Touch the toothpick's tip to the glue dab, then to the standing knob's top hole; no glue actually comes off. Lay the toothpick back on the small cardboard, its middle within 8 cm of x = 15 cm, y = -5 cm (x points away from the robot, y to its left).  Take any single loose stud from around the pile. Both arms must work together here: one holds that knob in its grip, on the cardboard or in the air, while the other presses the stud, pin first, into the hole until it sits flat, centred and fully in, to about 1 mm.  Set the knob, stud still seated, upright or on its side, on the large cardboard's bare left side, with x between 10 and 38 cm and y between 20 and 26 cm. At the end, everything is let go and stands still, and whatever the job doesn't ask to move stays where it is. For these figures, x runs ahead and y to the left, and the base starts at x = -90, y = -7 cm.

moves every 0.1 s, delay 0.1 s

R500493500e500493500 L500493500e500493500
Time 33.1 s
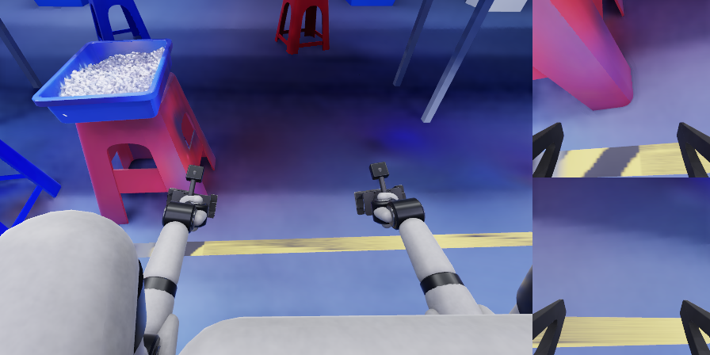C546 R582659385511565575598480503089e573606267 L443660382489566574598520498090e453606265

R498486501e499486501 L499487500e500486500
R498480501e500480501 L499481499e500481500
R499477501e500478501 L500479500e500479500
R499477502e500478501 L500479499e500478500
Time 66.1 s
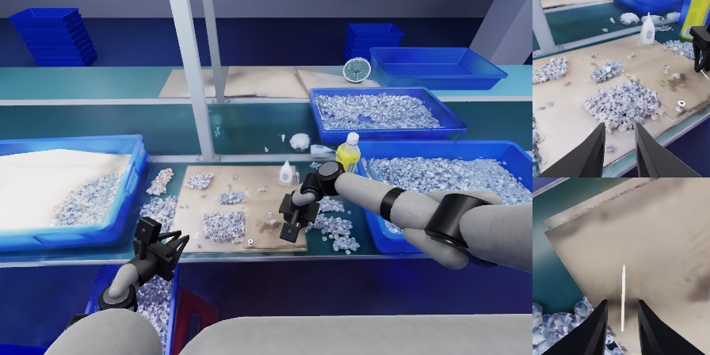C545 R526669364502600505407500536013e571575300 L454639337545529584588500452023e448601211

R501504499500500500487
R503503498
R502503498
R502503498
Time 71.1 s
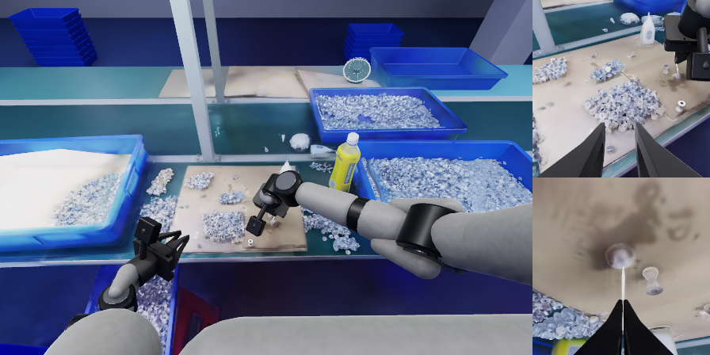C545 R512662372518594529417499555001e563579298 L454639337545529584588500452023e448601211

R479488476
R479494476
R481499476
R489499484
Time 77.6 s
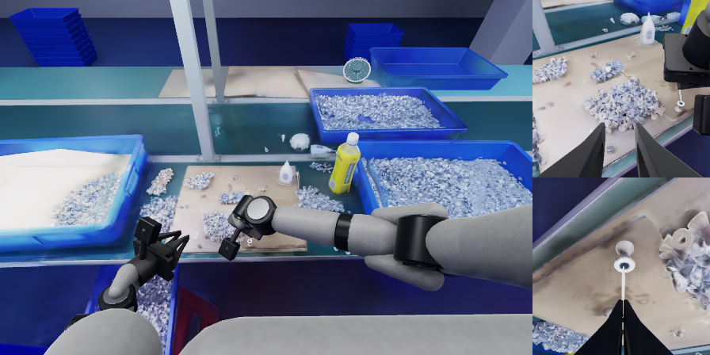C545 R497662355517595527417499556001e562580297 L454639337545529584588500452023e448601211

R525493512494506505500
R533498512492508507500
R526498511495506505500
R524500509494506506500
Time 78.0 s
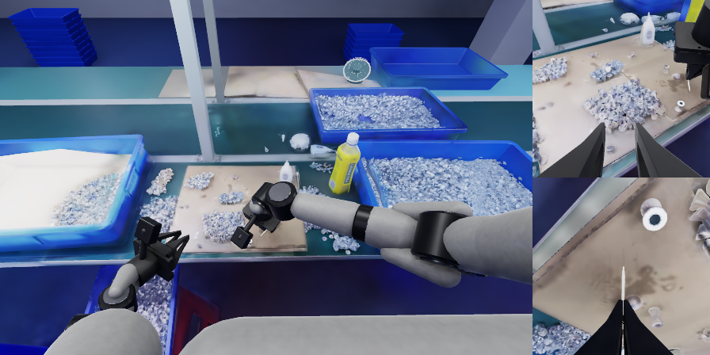C545 R510663359514598517424500565000e568580297 L454639337545529584588500452023e448601211

R522499509492507509500
R523497511494507507500
R526501508495506504500
R520502506495504505500
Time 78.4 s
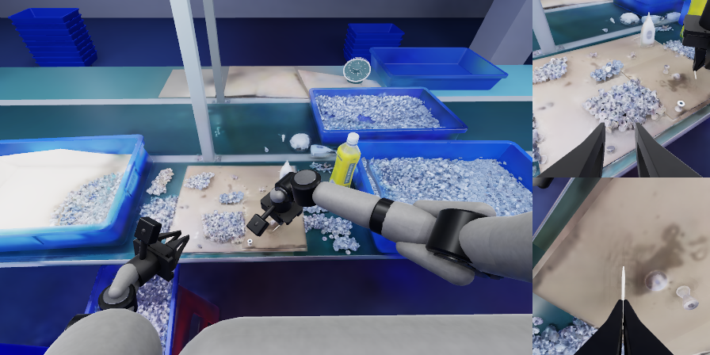C545 R517663361505600506430500571000e573579297 L454639337545529584588500452023e448601211

R517501507495504505500
R513499506497504504500
R509501505498503503500
R505502504
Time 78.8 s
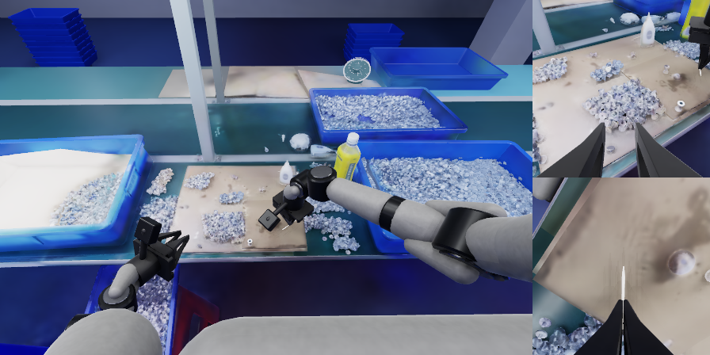C545 R522665363500600500434500575000e574579297 L454639337545529584588500452023e448601211

R504502504499501501500
R499502503
R497502504
R496501503
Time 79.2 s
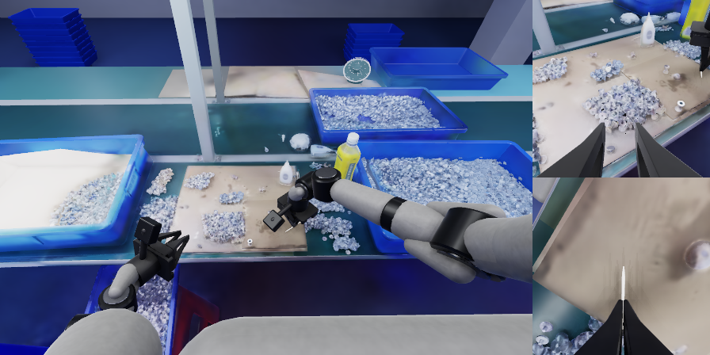C545 R524668363499600498435501576000e574579297 L454639337545529584588500452023e448601211

R498500503
R499500503
R499500503501499501514
R499499503501499501512
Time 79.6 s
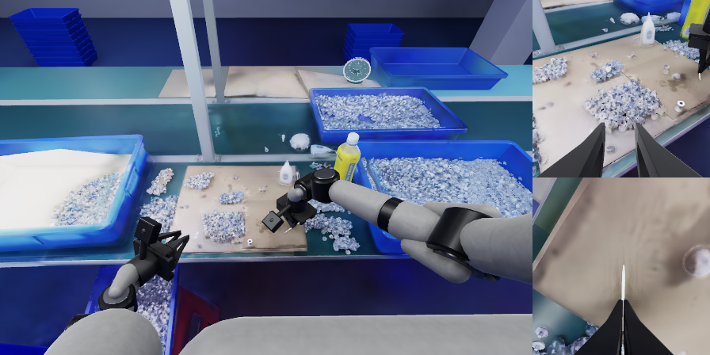C545 R524669363498600498435500576003e573579297 L454639337545529584588500452023e448601211

R499498502501500500508
R500500500500500500500 B500500500
R500500500
hold
R501499500
R501498500
R501497500
R500496499
R501497499
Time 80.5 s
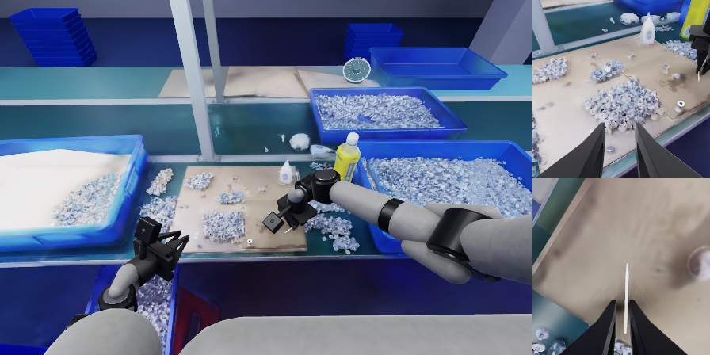C545 R524669363498600498434501575011e573580297 L454639337545529584588500452023e448601211

R500497500
R500497501
R500497501
R500494501500500499505
R499491501500500500505
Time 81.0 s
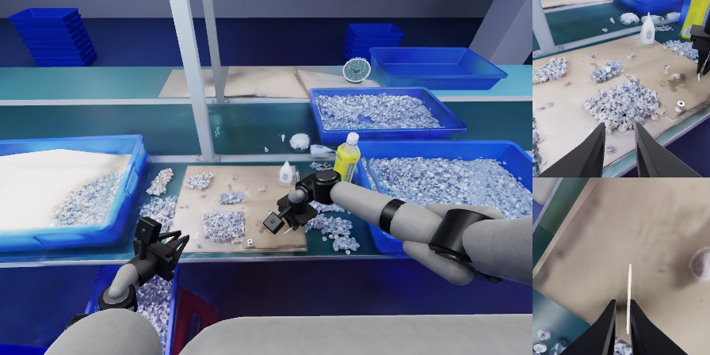C545 R524669362498600498435501576013e574580296 L454639337545529584588500452023e448601211

R500485501500501501500
R503480502500503501500
R510476501499506504506
R515475498498509507506
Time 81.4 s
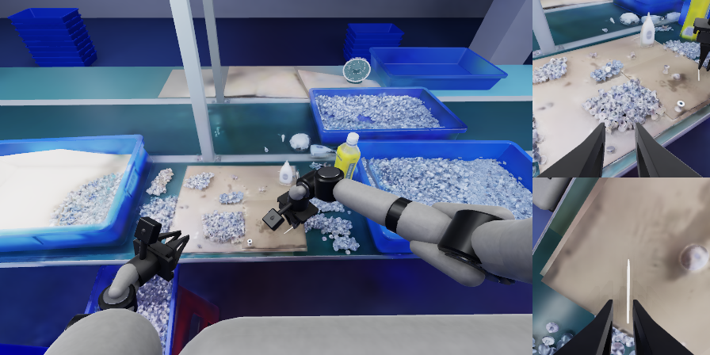C545 R523663361494600497437498578017e579579295 L454639337545529584588500452023e448601211

R523478495497513509500
R527479495496516511500
R527481492496516511500 L506501501498501501488
R526481492497516511500 L512501502496501503488
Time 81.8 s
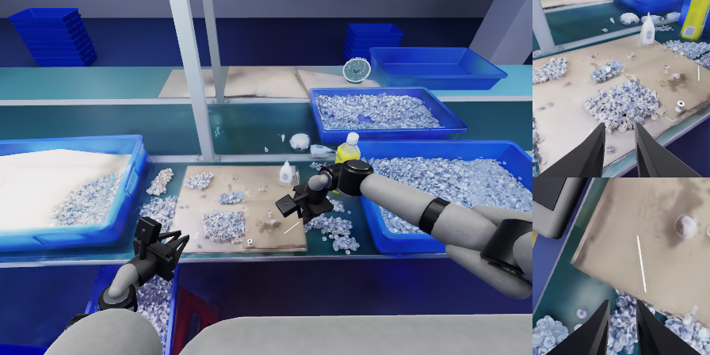C545 R532654359478597494455496589020e591578289 L454639336545530584588500452018e448601211

R522481494497515511500 L525502505494502505494
R522482495497514511500 L534501507492503507500
R516486497499510508500 L527500506494503506500
R514488497499508506500 L525498507494502506500
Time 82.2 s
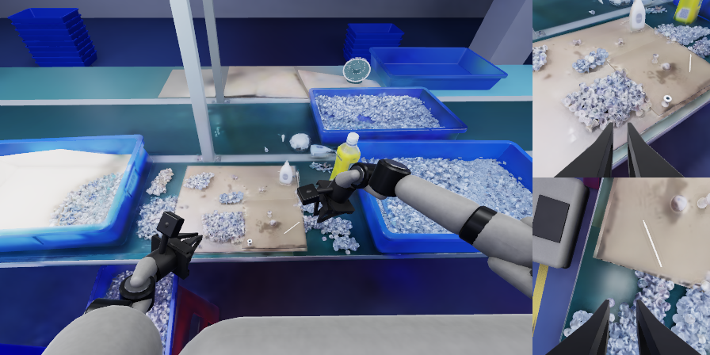C545 R540648356463593495473495596020e601576282 L465640338546542578586501449011e446601214

R513487497498509507500 L530502507492502507500
R513484499499510508500 L538500508492504508500
R513490500500507504500 L521498508495502506500
R511491498499507505500 L521497508495502506500
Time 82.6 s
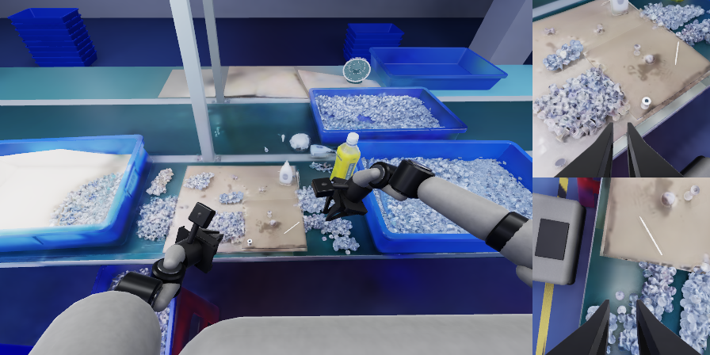C545 R545644354455589497485496599020e607575277 L477643340545554571584501446011e442601222

R511486498499509507500 L527502507492502508500e489498532
R514483498499510508500 L538499508492504507500e491498540
R513490499499507504500 L519494510497502506500
R511493498500507504500 L518496510496501506500
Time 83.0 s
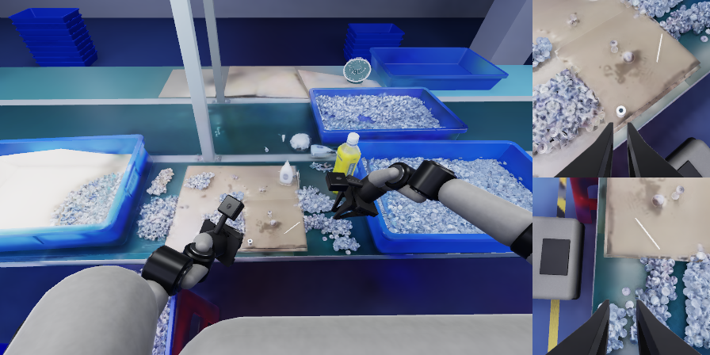C545 R550640353446584500497498600020e612573272 L489643342543565563581503442011e440601234

R510489498501509507500 L526504508492501508500
R513487497500510508500 L538500510491503506500
R513493498500507504500 L520495513497501505500e507499533
R509495497501506505500 L520496512497501505500e509498532
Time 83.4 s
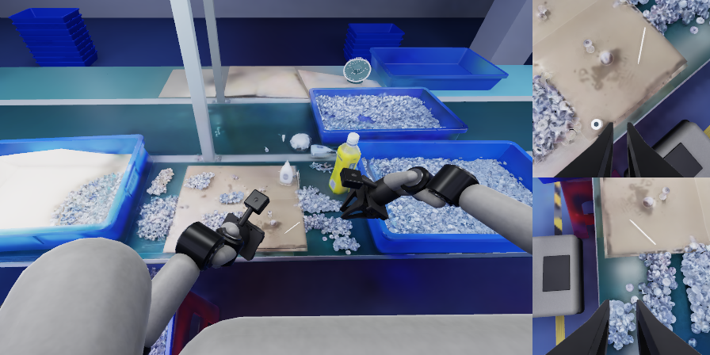C545 R553637351439579506508499600020e616572267 L500646345537576554580504440011e444602247

R509493497503508507500 L528503507492502507500
R511493496504509507500 L538501508490503507500
R508496496503506505500 L525493513496501504500
R507496496503506505500 L524494512497501504500
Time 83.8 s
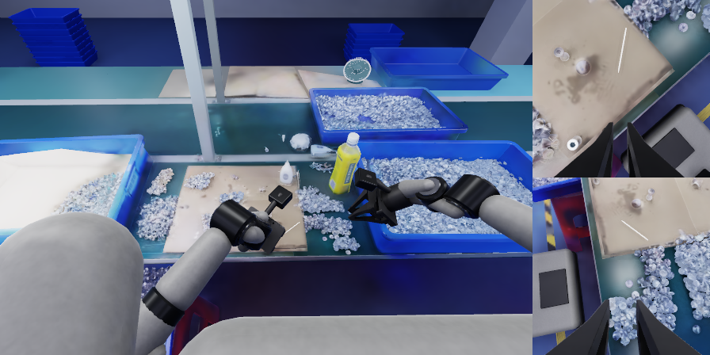C545 R557636349433573515520498598020e619570261 L511647347533584543577502437011e451602260

R508493497505508507500 L529502507493502507500
R510494496505509508500 L539503507491504507500
R507498495503505505500 L527494511496502504500
R507497495503506505500 L525496511496501505500
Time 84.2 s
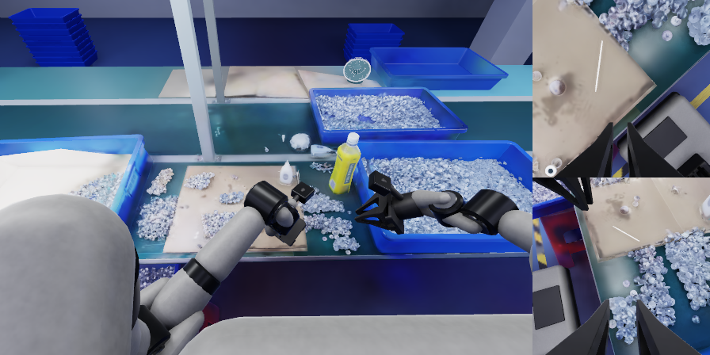C545 R560636347429566525531497595020e622567256 L522649349527591532575501434011e462601272

R508492497505508507500 L530504507493502507500
R511493496505509507500 L538503507492503506500e537482534
R513497492505511509500 L538502511495503504500e535480531
R514495491506513511500 L534508511496502504500
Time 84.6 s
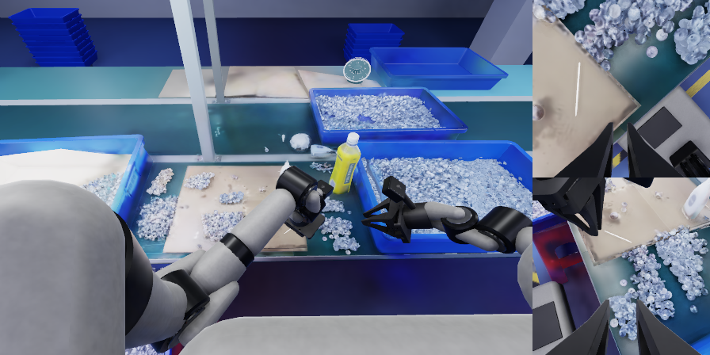C545 R564634346427555539545495589020e624563253 L532654351519596521573501432011e473596282

R510497493504508507500 L524507506498502502500
R509497493504507506500 L520508504
R510491497506509508500 L517512506
R512496495504509507500 L515515503
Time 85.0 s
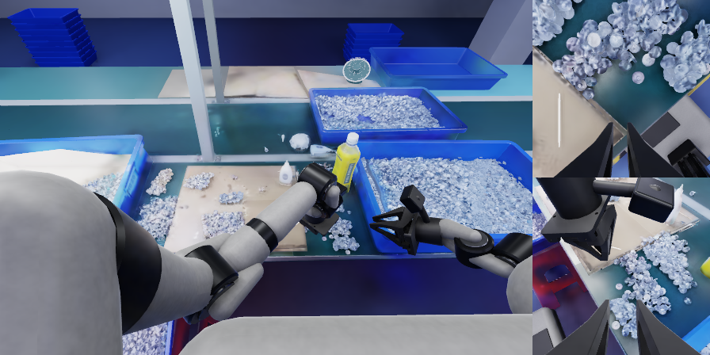C545 R568632343427544552557496582020e626559251 L539660354516597519573502431011e482592288

R506497498502505504500 L511506502
R506498498502505503500 L510504502
R507495500504506504500 L510505503
R507496499503505504500 L509506502
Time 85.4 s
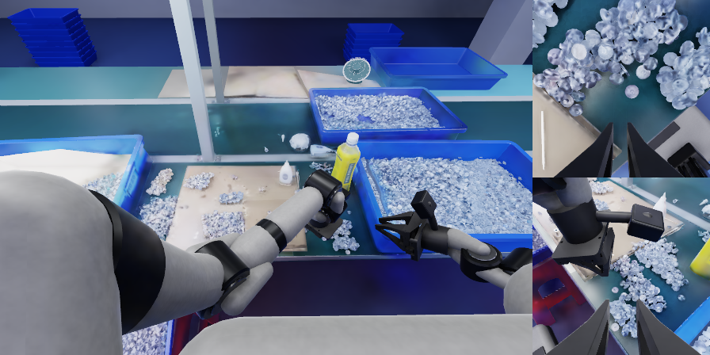C545 R570631342428537559563498578020e626556251 L542664354516597519572501431011e486591289

R506498498502504503500 L509504503e508491506
R506496500502504502500 L508502504e507491507
R505496501502503502500 L505500504
R505496500502503502500 L506500504
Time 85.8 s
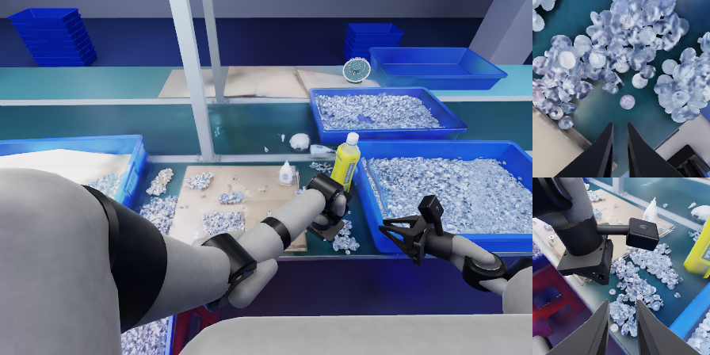C545 R572632340430534563566499575020e627556251 L544666355517597518572501431011e488589291

R505496500502504503500 L507502503
R504497500502503502500 L506501502
R503497501 L504498503
R503497502 L502497503
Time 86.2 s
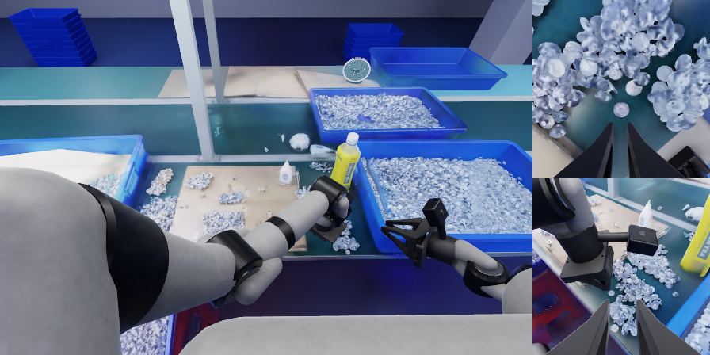C545 R573632340431532565569500572020e627556251 L546668355517597518572501431011e489588291

R502497502 L501497503
R502497502 L502497503
R501497502 L501497503
R501497502 L501498502
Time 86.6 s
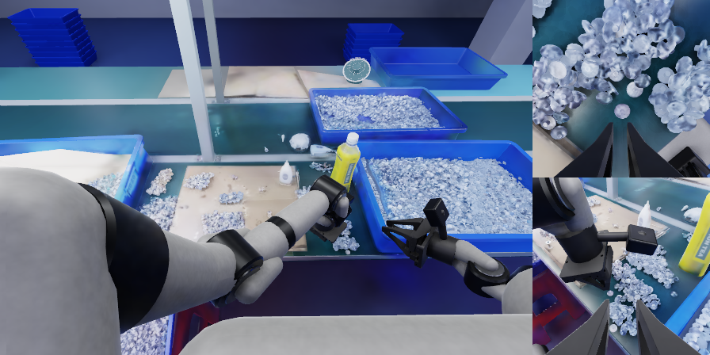C545 R573631340431532566569500572020e627556251 L546668355517597519572501431011e490588291

R501497502 L501498501
R500498501
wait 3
L502501501
L504503503
L504502502
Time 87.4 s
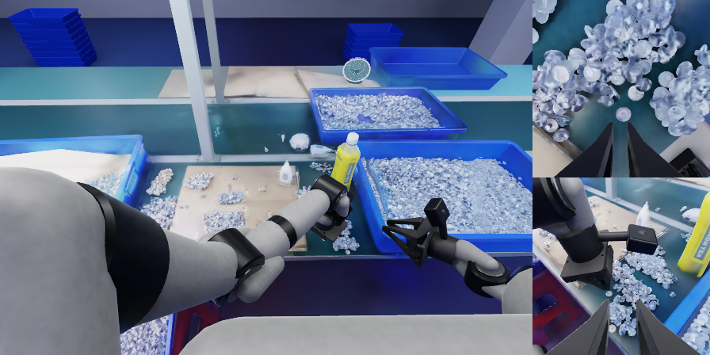C545 R574631340432531566569500572020e627556251 L546668356516597519572502431011e491587292

L505502501
L505504501
L503504500
L502502499
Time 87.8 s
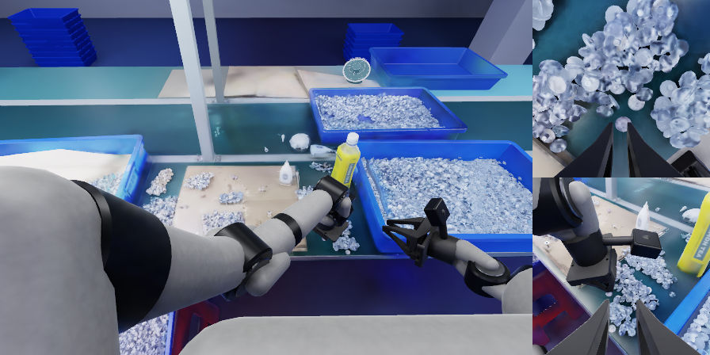C545 R574631340432531566569500572020e627556251 L547670357517597519572501431011e493585293

L501502499
L500502499
L500502498
hold
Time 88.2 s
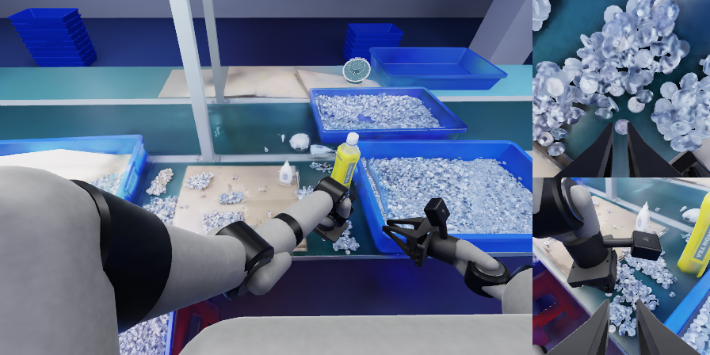C545 R574631340432531566569500572020e627556251 L547670357517597520572502431011e494585293

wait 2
L501501499
L501502498
L500502498
L500502499
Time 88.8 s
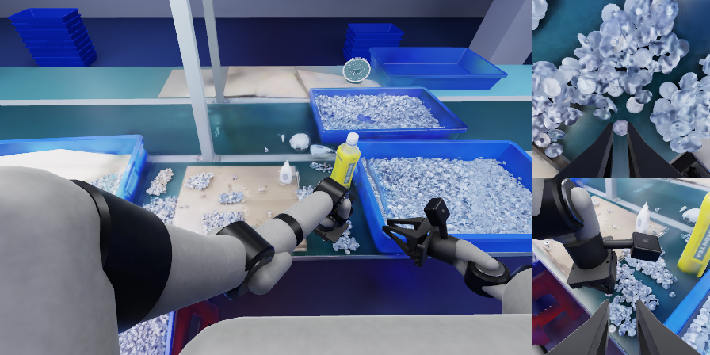C545 R574631340432531566569500572020e627556251 L548670357517597519572501431011e494585293

L500503499
L500504498
L500503498
L501502498
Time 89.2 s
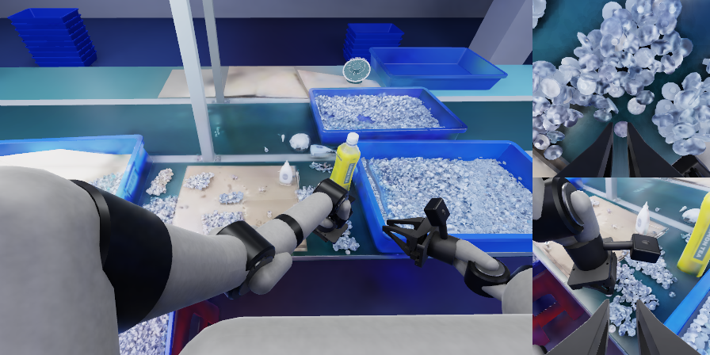C545 R574631340432531566569500572020e627556251 L548671357517597520572501431011e494585293

L500503498
L500504498
L500503498
L500503498
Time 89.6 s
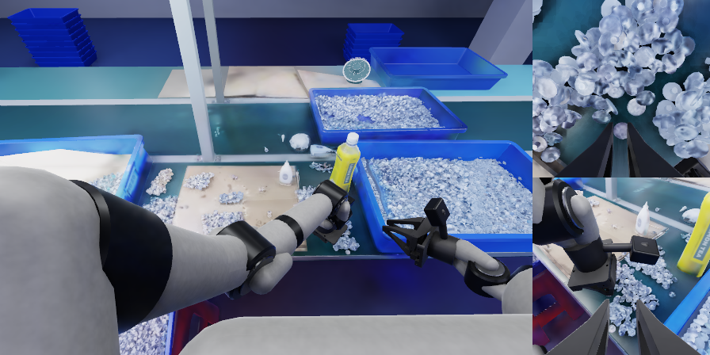C545 R574631340432531566569500572020e627556251 L547672357517597520572502431011e494585293

L500503498
L500503498
L500500500
hold
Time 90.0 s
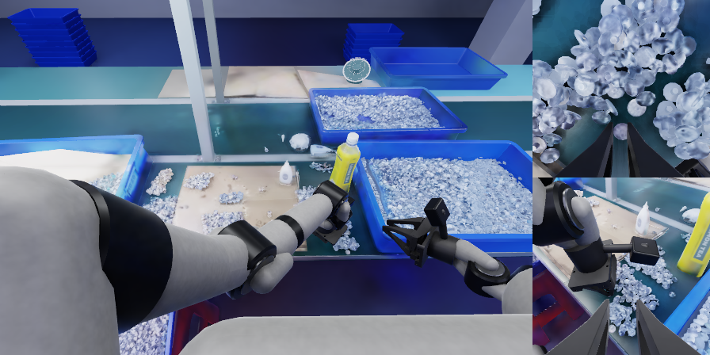C545 R574631340432531566569500572020e627556251 L547673357517597519572501431011e494585293

L499499500
hold
L500500499500500500489
L500500499500500500489
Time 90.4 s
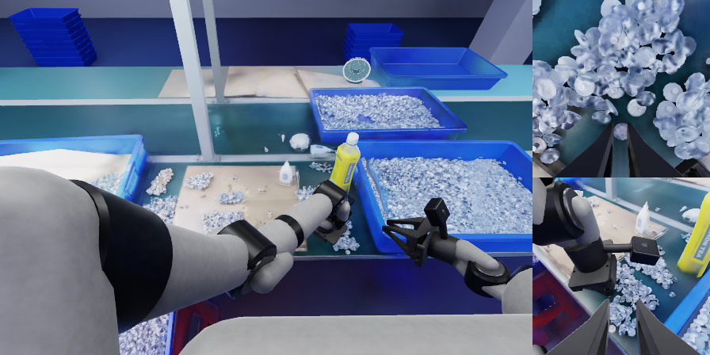C545 R574631340432531566569500572020e627556251 L548672357517597519572501431002e494585293

hold
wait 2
L499495499
L499489499
L496475500
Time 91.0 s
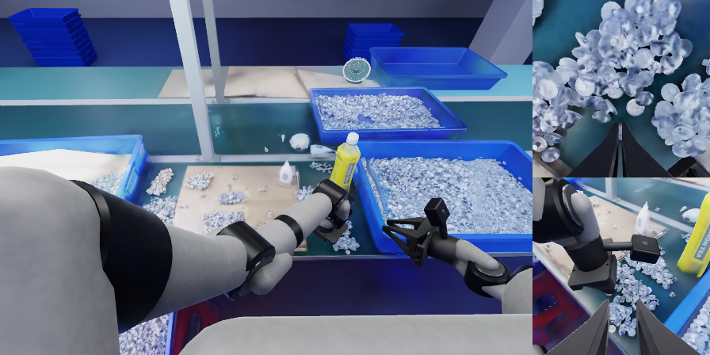C545 R574631340432531566569500572020e627556251 L548670356518597519572500431003e492586293

L493465501
L491466501
L489472501
L493485500
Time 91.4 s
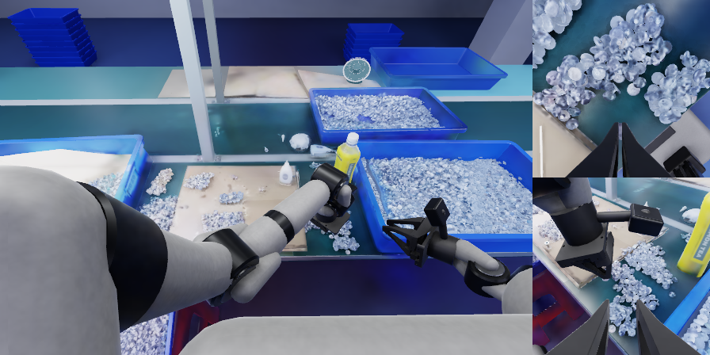C545 R574631340432531566569500572020e627556251 L545658356518597519572500431003e488588292

L497495501
hold
hold
R498500501499499501500 L498498500501501499498
R495500503499498502500 L496497501501501497498
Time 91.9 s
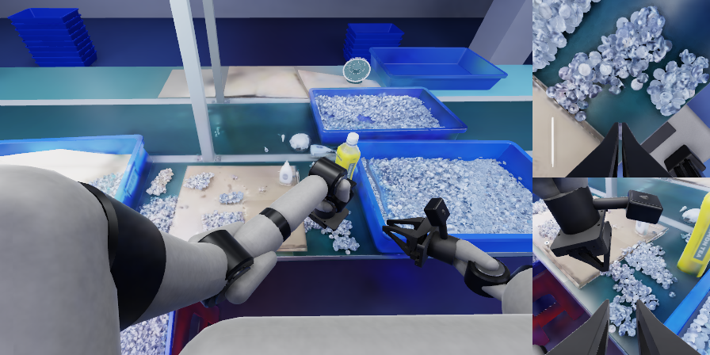C545 R573631340432531566569500572020e626557251 L545656356518596519572500431003e484589291

R489500506497496503500 L492494503501501492498
R485501509495494504500 L491492503501501487498
R482497514495492506500 L486491504501502483498
R480497516495492507500 L482492504500502481498
